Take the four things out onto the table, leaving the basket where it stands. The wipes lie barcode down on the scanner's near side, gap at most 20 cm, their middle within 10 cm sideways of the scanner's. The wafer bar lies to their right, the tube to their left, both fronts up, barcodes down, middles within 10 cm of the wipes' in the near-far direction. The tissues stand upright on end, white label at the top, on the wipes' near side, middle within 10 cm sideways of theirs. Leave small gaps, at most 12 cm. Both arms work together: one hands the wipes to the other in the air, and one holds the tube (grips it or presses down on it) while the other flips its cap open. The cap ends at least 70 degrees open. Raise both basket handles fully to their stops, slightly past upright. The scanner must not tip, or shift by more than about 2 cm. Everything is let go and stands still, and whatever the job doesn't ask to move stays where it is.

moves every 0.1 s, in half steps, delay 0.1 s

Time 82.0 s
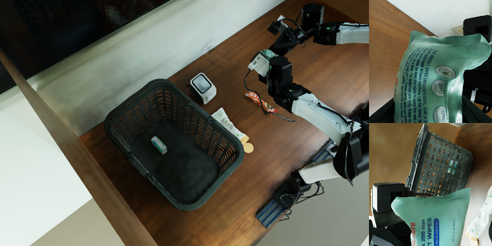C563 R582679421412514454498594533100 L587685414518534592544413524053

R478500496
R483498499
R484500501
R484498498
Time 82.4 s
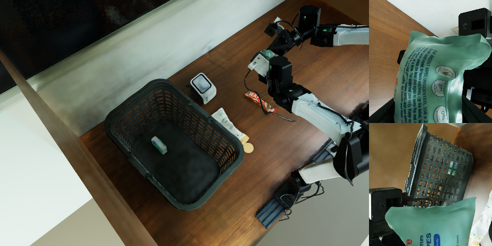C563 R579680420412514455499594533100 L587685414518534592544413524053

R482498497
R485498496
R490498500
R495498504
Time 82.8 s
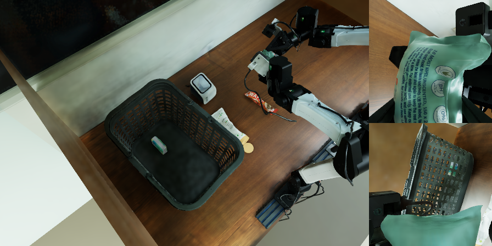C563 R576680419412515455499594533100 L587685414518534592544413524053

R496496505
R498496503
R498496503
hold
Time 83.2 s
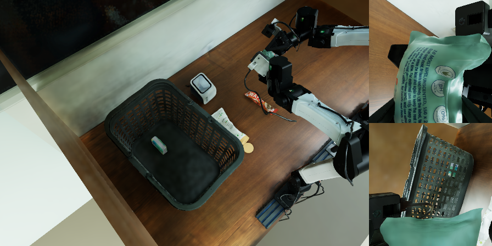C563 R576680419412514455499594533100 L587685414518534592544413524053

hold
hold
hold
R500500500500500500495
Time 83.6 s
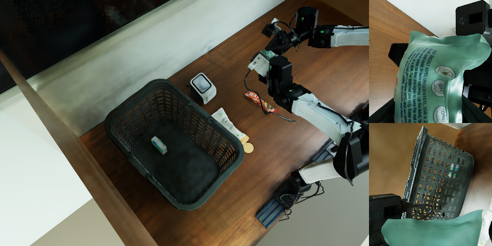C563 R576680419411514456499595533100 L587685414518534592544413524053

R500500500500498500495
R500500500500498500492
R502500501500500500492
R502500501500500500492
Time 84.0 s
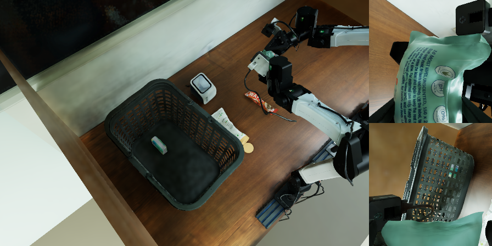C563 R576680419411514456499595533092 L587685414518534592544413524053

R502502501500500500492
R503502500500500500492
R503502500500500500492
R502502501500500500492
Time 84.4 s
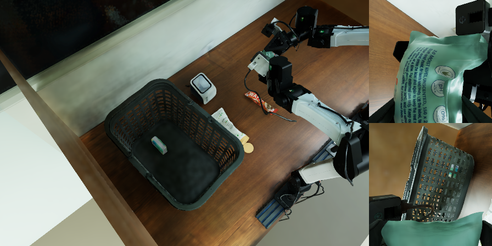C563 R576680419411514456498595533080 L587685414518534592544413524053

R502502501498500499492
R502502501498500499492
R502502501498500499492
R502502501498500499492
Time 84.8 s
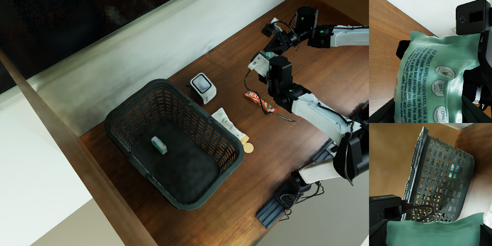C563 R576680419411514456498594533071 L587685414518534592544413523053

R500502500498500499492
R501502498500500500492
R501502498500500500495
R500502500500500500506
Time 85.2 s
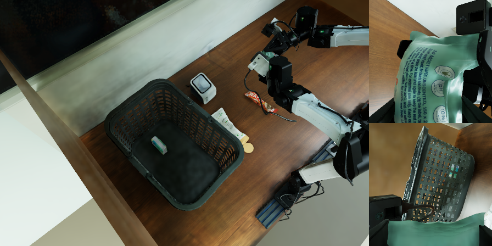C563 R576680419411514456498595533070 L587685414518534592544413524053

hold
hold
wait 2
L500500500500500500526
L500500500500500500526
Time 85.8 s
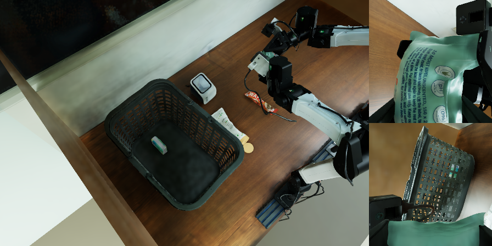C563 R576680419411514456498595532070 L587685414518534592544413523058

L500500500500500500514
hold
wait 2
L496492479
L490486457
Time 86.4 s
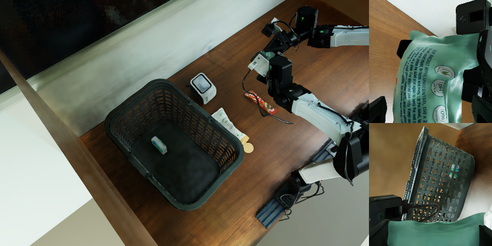C563 R575680419411513456498595533070 L587685414518534592544413523078

L487478435
L482476422
R504528501505502491500 L476482423495500506500
R506552502509502485500 L469486425493498509500
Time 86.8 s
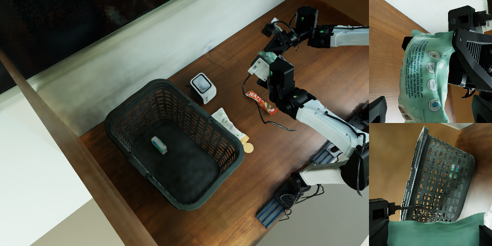C563 R576680419411514456499595532070 L584679404516534593543413524078

R506574502516502477500 L458484437492498517500
R502584504523504477500 L446470445494496524500
R492586501528504476500 L437458451498496529496
R483582492531504476500 L434456451499496530500
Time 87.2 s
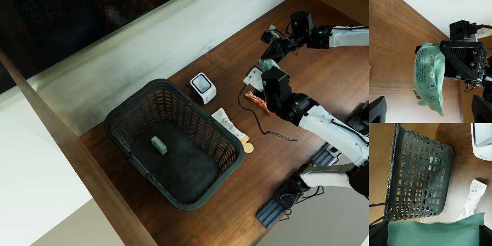C563 R577693420414529458515592535070 L577679392511542590545417533077

R474574485532502475500 L433460453498498529500
R467562487535504474500 L432464457495498529500
R459550491537504475500 L427470461494498528500
R458548492537506475500 L424478461493498525500
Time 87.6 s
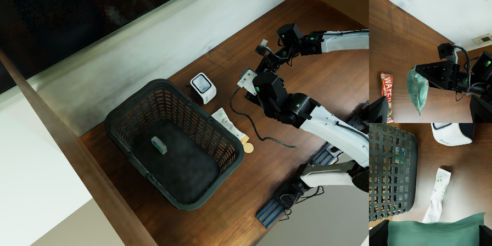C563 R576710415423551463534583544070 L566673383502546589552424538074

R456550491535506474500 L424482461492498524495
R459554491535508471500 L424482461492498524495
R459556491535508471500 L424482461492498524495
R460556489536508470500 L422484460492498524500
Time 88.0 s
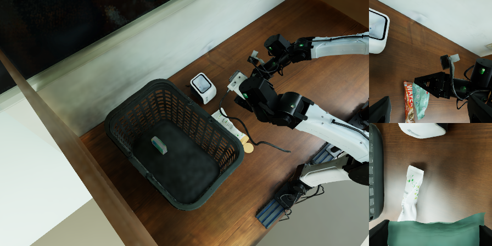C563 R571723411434570473550568555070 L554670376493550586557431545069

R463554489539510469500 L422486460490498523500
R467552487540510471500 L422488460488498521500
R473540486542510472500 L421490459488498521500
R477532487543512470500 L419494457488498521500
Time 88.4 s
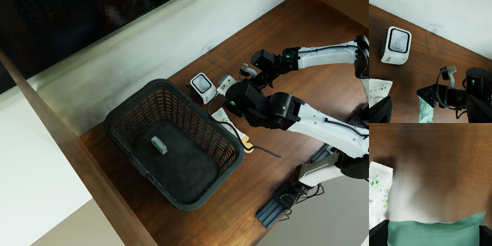C563 R568736406451586486562546563070 L542668369485554583562439550067

R481508485545514474500 L419500455487498520495
R485490481548514477500 L419504455485498519495
R488474480548514481500 L417510453485498519500
R489466481545514487500 L416516452484496518500
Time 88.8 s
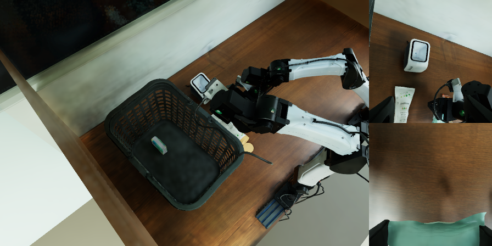C563 R568741400470595506570518569070 L530666362479556580566448554063

R491486493538514494500 L417526451482496517500
R490508503530514498500 L418532452482496517500
R496526512520512500500 L420540453481498515495
R499536514513508500500 L421546451480498512495
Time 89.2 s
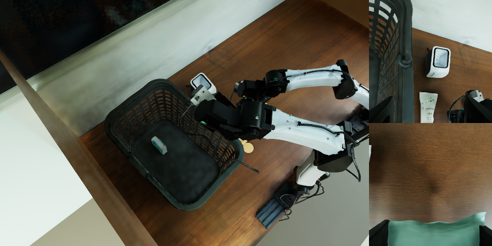C563 R567741395476595521572503569070 L519668355473558577568456558063

R500530510509506502500 L424554454479498511500
R508528506507504498500 L428560456477498510500
R508516506505504496500 L431568462477500510500
R508508503505502496500 L433572463477500510500
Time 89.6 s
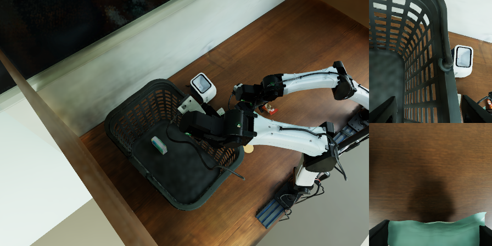C563 R566746397475594525574502567070 L508675349469563571570464562058

R508506503 L436578465477502510500
R508506503 L440582466475502509500
R508506503 L445590467475502506500
R508506503 L449598468475500503500
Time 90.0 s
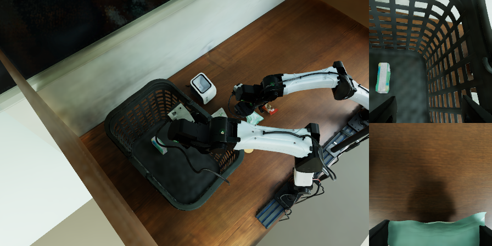C563 R566746397475594525574502567070 L499684345466567566573475563058

R506506502 L452608470474500500500
R506506502 L458616470474500498500
R506504502 L462620471474500498500
R504506501 L464620472474502498500
